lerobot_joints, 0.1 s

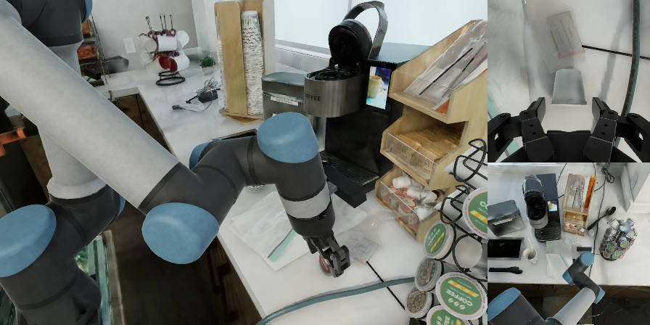R joints -224 -80 123 -145 -78 -43, 491 -222 41, 28 0 -96, 0 -100 0, 58. Camera 208 -551 488, 34 81 -48, 90 -42 -8
{"j1.pos": -224.3, "j2.pos": -80.5, "j3.pos": 123.2, "j4.pos": -144.5, "j5.pos": -78.4, "j6.pos": -42.8, "grip.pos": 68}

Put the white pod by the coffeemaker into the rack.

{"j1.pos": -225.1, "j2.pos": -81.1, "j3.pos": 124.5, "j4.pos": -146.5, "j5.pos": -77.1, "j6.pos": -43.3, "grip.pos": 68}
